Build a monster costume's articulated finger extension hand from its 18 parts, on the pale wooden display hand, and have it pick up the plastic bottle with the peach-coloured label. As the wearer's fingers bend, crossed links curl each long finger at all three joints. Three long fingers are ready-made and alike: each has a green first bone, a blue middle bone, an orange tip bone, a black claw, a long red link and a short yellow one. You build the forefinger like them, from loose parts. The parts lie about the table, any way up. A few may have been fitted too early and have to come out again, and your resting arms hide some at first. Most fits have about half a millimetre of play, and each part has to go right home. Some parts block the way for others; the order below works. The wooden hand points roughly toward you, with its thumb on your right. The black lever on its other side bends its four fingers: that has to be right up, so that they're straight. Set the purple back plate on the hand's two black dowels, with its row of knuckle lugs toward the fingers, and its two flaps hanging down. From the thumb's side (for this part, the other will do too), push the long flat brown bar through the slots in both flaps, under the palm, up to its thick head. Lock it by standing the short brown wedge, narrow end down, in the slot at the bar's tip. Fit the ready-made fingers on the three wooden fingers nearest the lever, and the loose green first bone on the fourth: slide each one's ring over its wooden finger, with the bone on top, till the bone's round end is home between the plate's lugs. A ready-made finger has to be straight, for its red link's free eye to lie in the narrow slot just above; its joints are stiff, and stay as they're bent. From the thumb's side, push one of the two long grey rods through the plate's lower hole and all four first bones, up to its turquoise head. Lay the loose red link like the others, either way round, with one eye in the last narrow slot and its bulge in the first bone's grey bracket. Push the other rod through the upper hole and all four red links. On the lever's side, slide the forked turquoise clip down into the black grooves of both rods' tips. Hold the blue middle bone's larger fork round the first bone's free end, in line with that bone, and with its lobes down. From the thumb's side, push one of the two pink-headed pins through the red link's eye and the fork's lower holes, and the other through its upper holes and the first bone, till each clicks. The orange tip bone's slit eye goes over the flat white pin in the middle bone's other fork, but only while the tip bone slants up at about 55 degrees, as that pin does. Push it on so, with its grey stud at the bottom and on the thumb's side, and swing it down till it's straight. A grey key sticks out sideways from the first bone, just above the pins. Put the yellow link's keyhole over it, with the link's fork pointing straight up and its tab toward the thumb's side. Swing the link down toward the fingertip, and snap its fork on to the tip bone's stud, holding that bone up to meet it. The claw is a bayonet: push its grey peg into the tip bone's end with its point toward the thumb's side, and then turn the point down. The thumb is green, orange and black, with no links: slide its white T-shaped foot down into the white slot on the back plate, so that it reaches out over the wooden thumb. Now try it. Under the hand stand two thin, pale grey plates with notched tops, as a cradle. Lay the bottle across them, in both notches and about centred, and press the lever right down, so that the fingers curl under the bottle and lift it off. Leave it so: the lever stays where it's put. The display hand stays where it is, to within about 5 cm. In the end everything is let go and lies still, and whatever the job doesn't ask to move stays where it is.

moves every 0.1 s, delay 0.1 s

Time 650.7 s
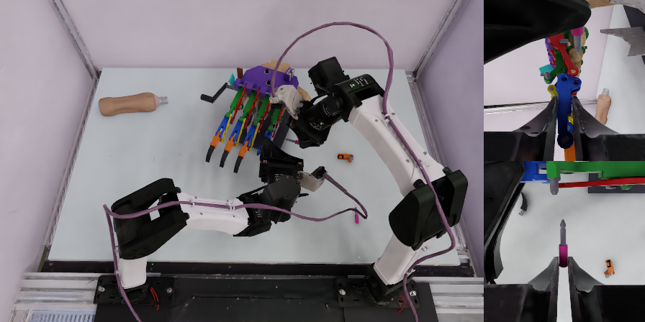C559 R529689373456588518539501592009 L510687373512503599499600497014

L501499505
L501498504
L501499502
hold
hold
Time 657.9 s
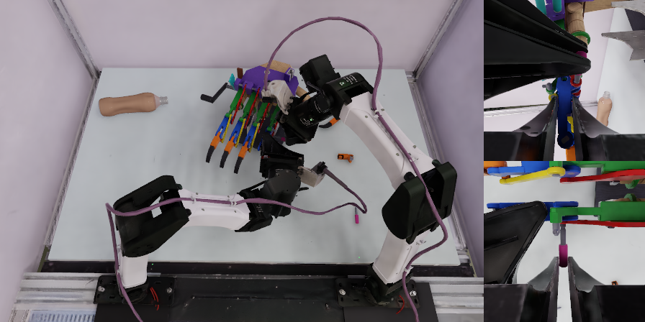C559 R520690376447583515538507592009 L511687376513503599499600497014

R503499497
R503499497
R502499497
R502499498
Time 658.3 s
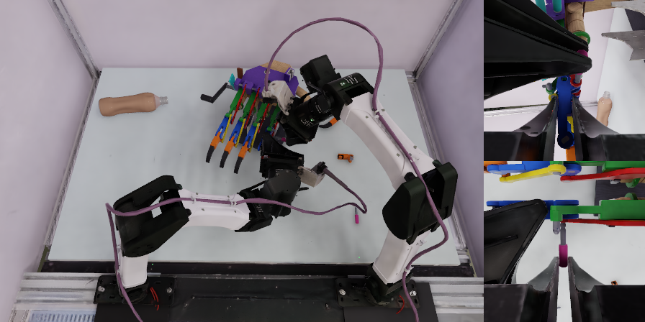C559 R521690376447583515538507592009 L511687376513503599499600497014

R501499498
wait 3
R500499500
R499499501
R497499502
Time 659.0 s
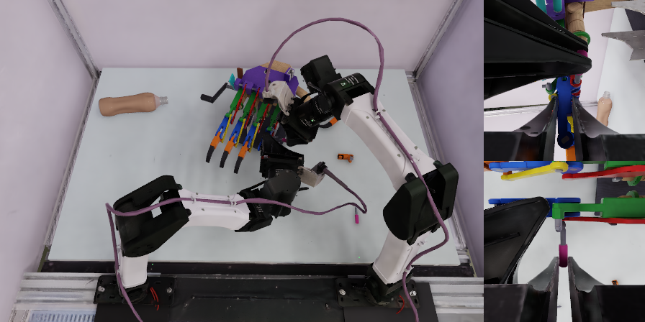C559 R521690375447583515538507592009 L511687376513503599499600497014

R495498504
R494497506
R493497508
R492497509
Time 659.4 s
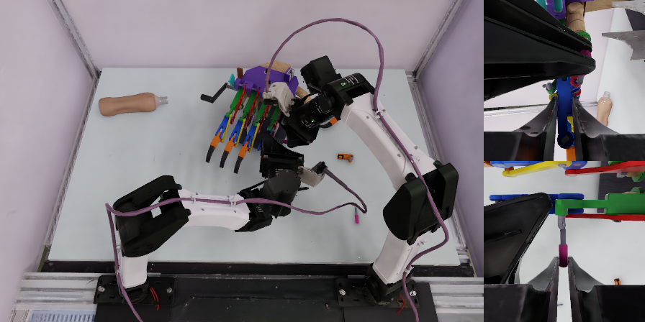C559 R521690374447584514538508592009 L511687376513503599499600497014

R491498510
R490500509
R489501509
R488503509
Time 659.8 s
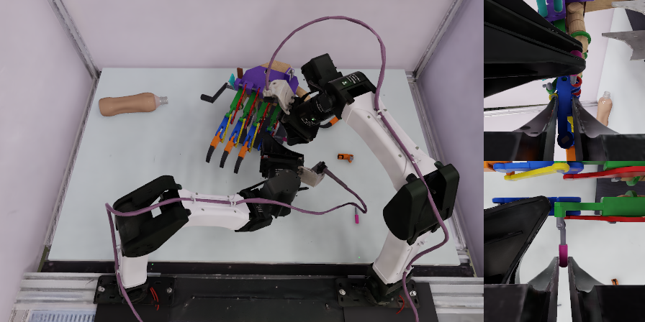C559 R521688375447583515538507592009 L511687376513503599499600497014

R488504509
R487505509
R488506509
R487506510
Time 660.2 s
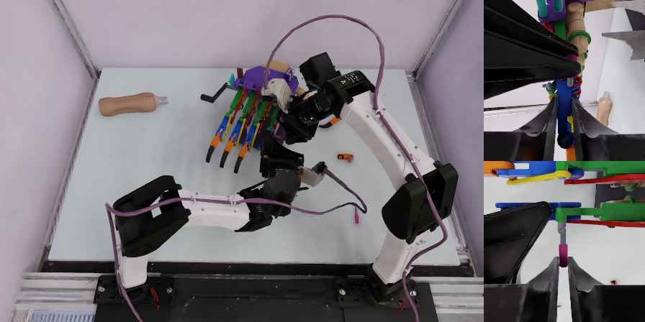C559 R520688375446583515537507593009 L511687376513503599499600497014

R487506510
R487506510
R487506510
R487506510
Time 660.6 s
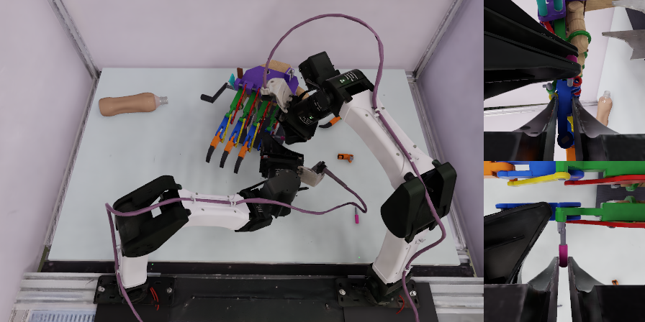C559 R520688375447584515538508592009 L510687376512503599499600497014

R500500500500500500492
R500500500500500500492
R500500500
hold
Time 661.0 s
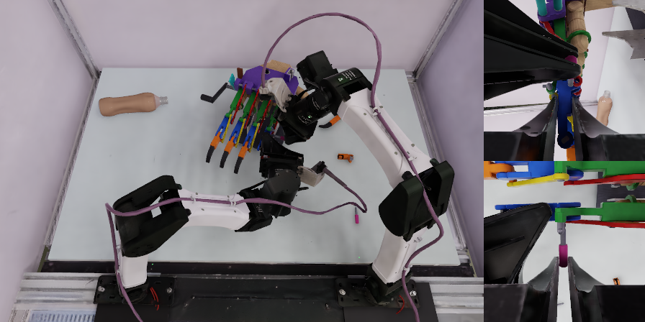C559 R519688375448584514539508592009 L510687376512503599499600497014

R502500499
R504500498
R506500497
R508500497
R508502498
R508504498
R507505498
R507505501
R507501502
R506499503
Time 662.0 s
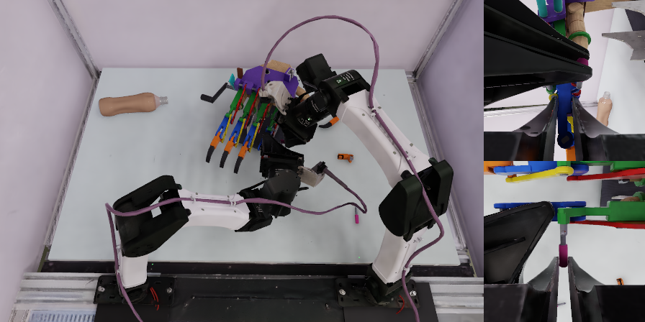C559 R520690374449585512539510592009 L511687376513503599499600497014

R507498502
R507498502
R507498502
R507498502
R506497501
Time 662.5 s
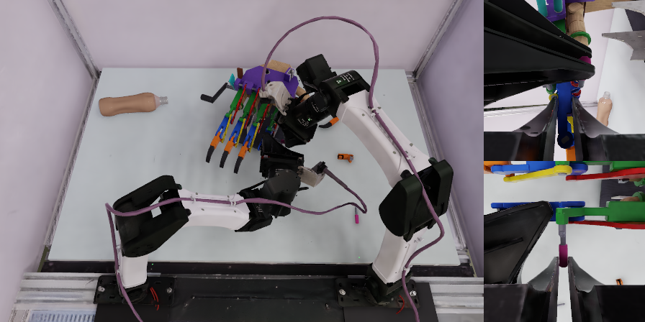C559 R520691375449585512538510592009 L511687376513503599499600497014

R503495500
R500495499
R499497499
hold
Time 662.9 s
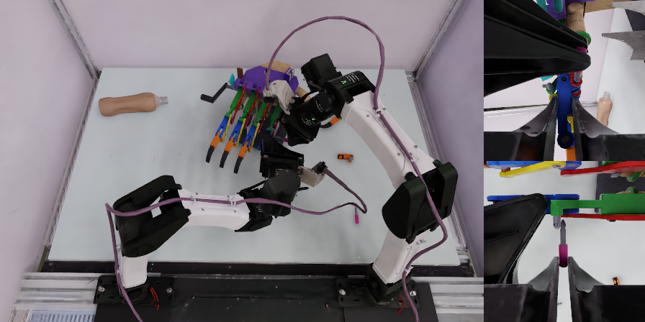C559 R522689375448584514538508592009 L511687376513503599499600497014

R499502499
hold
hold
R500502499
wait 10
R500502500
R500503501
R499503502
R499504502
R499504502
R499504502
R499504502
R499503502
R499503502
R499503503
R499503503
R499502502
hold
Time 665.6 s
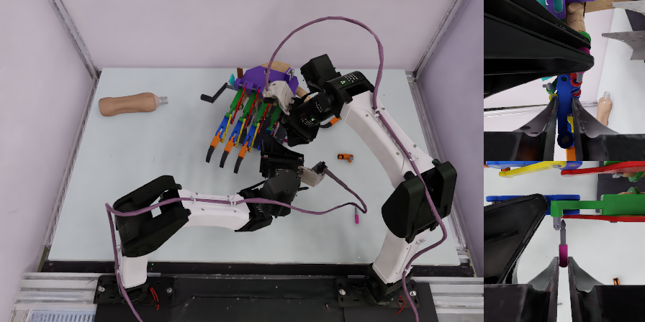C559 R521690375448584513538509592009 L511687376513503599499600497014

R500498501
R500498502
R500498501
R499498501
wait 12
R500498501
R499498501
R498497501
R498497502
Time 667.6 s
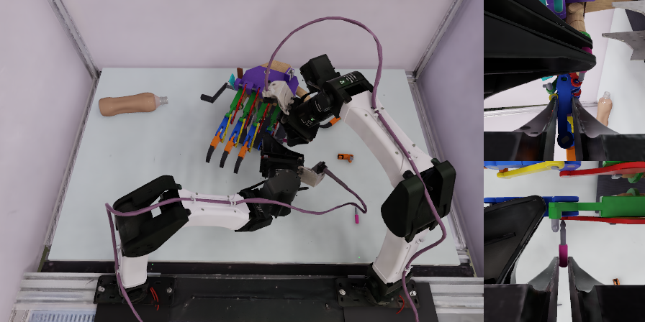C559 R521690375448584514538508592009 L511687376513503599499600497014

R499498502
hold
R500502500
R500503500
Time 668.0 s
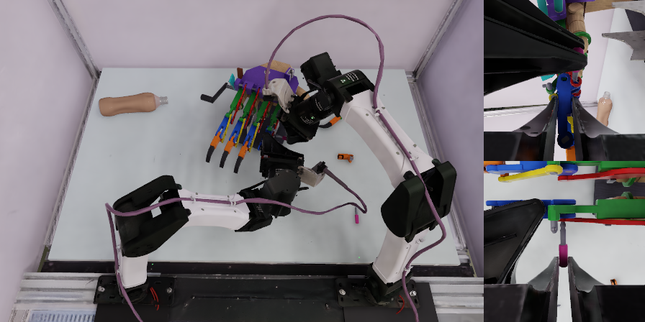C559 R521689376447584515538507592009 L511687376513503599499600497014

R500502500
R500502499
hold
hold
hold
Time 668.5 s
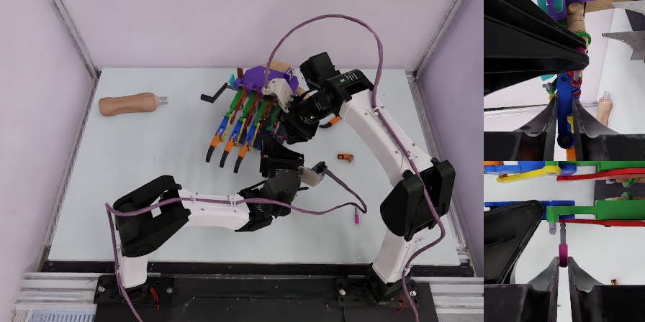C559 R521689376448584515538508592009 L511687376513503599499600497014

R500501499
R499502499
R498502499
R497502499
R497502499
R497502500
R498501500
hold
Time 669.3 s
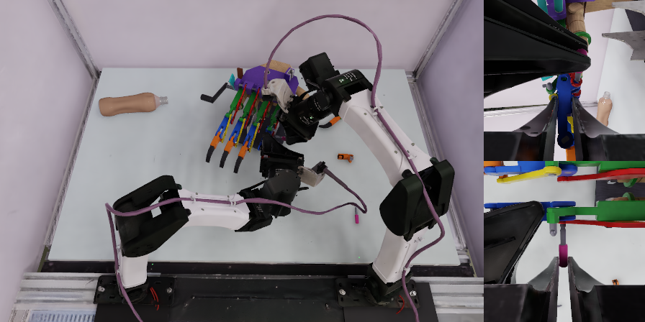C559 R520690376448584514539509592009 L511687376513503599499600497014

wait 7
R499500501
R498500501
R497500502
R497500502
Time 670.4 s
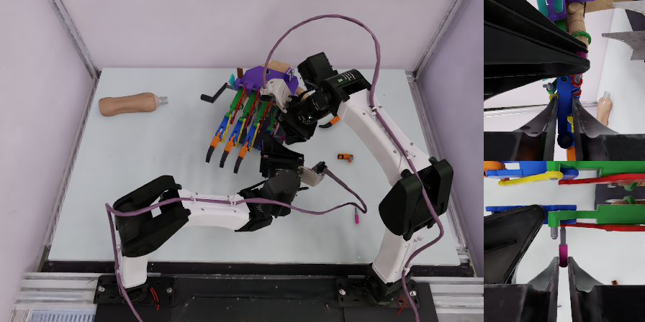C559 R520690376448584514538508592009 L511687376513503599499600497014

R498500501
hold
hold
hold
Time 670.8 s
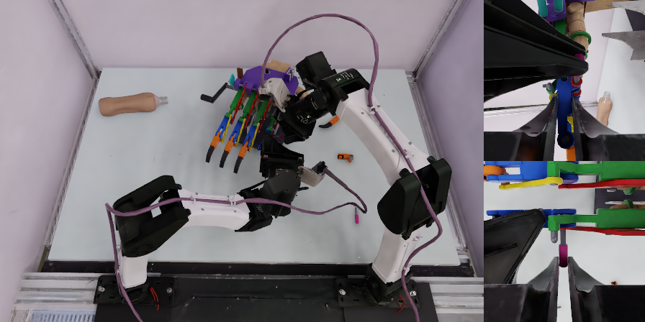C559 R519689377448584514538508592009 L511687376513503599499600497014

R499501501
R498501501
R497501502
R496501502
R497501502
R499501502
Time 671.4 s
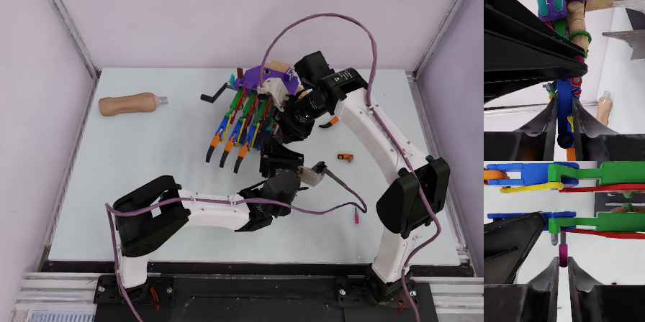C559 R518689377448584514538508592009 L510687376512503599499600497014

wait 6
R500501501
R498501502
R497501503
R496501503
R497501502
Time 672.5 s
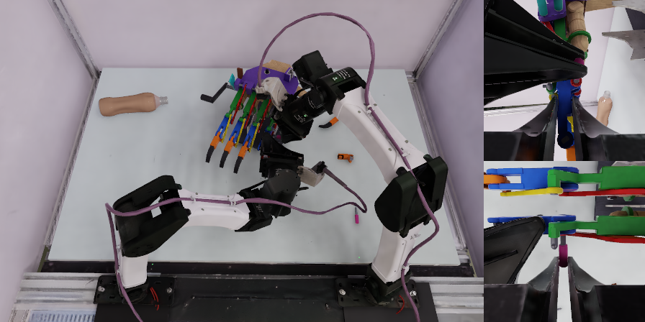C559 R517689377448584514538509592009 L510687376512503599499600497014

R498501502
R498501503
R498501503
R498501502
R498501502
R498501502
R498501503
R498501502
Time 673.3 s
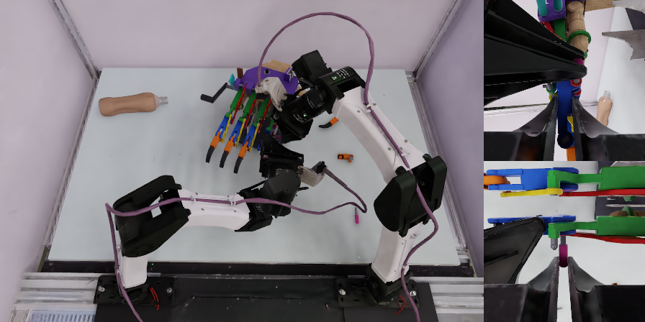C559 R517689377448584514539509592009 L510687376512503599499600497014

R498500502
R498499502
R497498502
R499496501
R501495500
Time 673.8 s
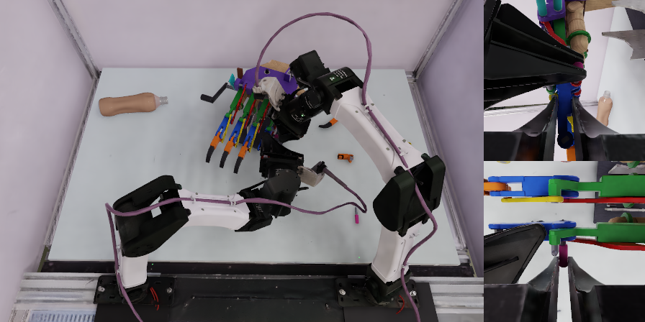C559 R516689378448584514538508592009 L510687376512503599499600497014

R500494499
R500493499
R500493499
R500493499
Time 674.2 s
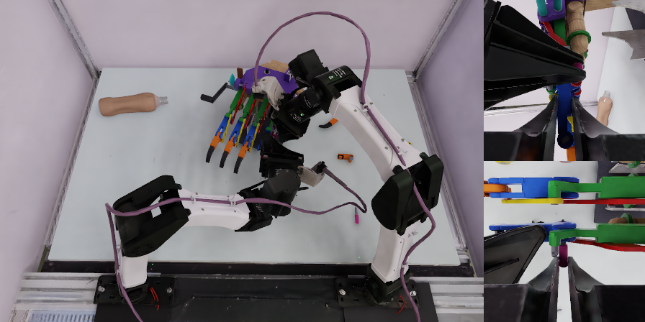C559 R516689378448584514538508592009 L510687376512503599499600497014

R502493499
R502493498
R503493498
R503493498
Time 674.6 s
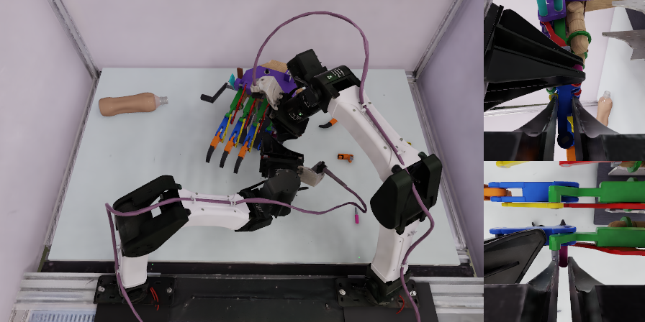C559 R515689378448584514538508592009 L510687376512503599499600497014

R504494498
R503494498
R503495498
R503495498
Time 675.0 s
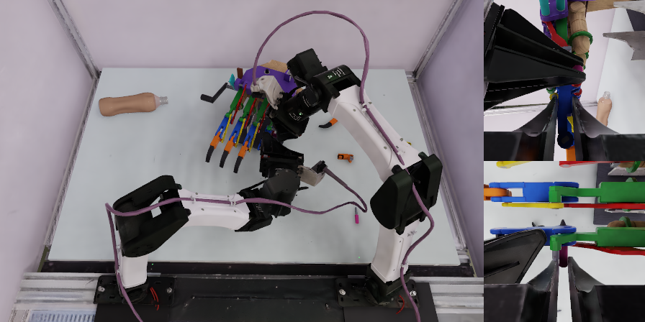C559 R515689378448584514538508592009 L511686376513502599500600498014

R503496498 L500502500
R501496498 L500502500
R501496497 L500502500
R501496497 L499502500
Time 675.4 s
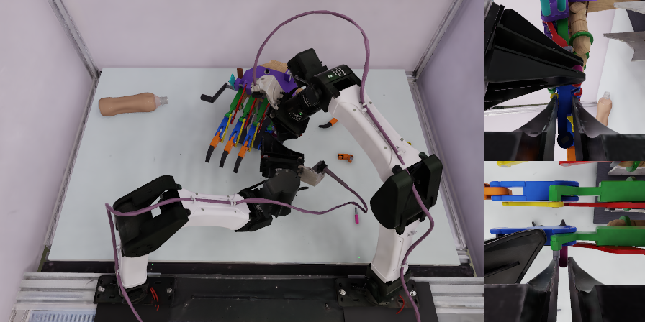C559 R515689378449585514538508592009 L511686376513502599500600498014

R500497498 L499503501
R500497498 L499503500
R500497498 L499503500
R500497498 L500503500
R500497498 L499503500
R500497498 L500502500
R500497498 L500502500
R500497498 L500502500
R500497498 L500502500
R500497498 L500502500
R500497498 L500502500
R499498499 L500502500
R499499500 L500502500
R498500500 L500502500
R498500501 L499502500
R497501501
R497502502
R497502502
R497502502
R497502502
R497502502
R497502502
R497501502
R497502502
R497502502
R497501502
R498501502
R498501502
R498502502
R498501502
R498501502
R498501502
R498501502
R498501502
R499501502
R499501502
R499502502
R499502502
R499501502
R499501502
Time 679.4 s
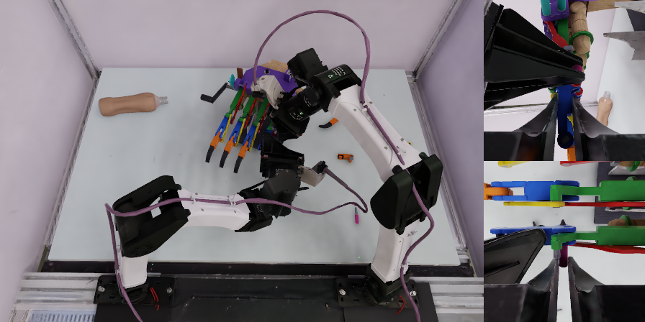C559 R515689378448584513538509592009 L511686376512502599499600498014

R499502502
R499501502
R500501502
R500501502
R499501502
R498502502
R497503502
R497503502
R498503502
R498503502
R499503502
R499503502
